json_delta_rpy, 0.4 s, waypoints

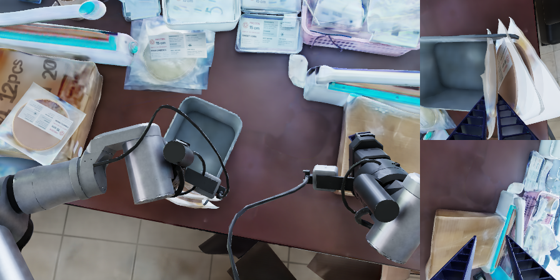R 422 -214 202, 51 14 -85, 82 23 53, 48. L 337 140 115, 11 -13 -99, -95 28 -14, 14. Camera 175 41 1095, 24 4 -97, 15 -99 0

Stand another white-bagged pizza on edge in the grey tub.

{"right": {"position": {"x": 0.2, "y": 0.1, "z": 0.3}, "grip": 0.48}, "left": {"position": {"x": -1.4, "y": -0.1, "z": -0.5}, "rotation": {"roll": 0.0, "pitch": 0.4, "yaw": -0.1}, "grip": 0.29}}
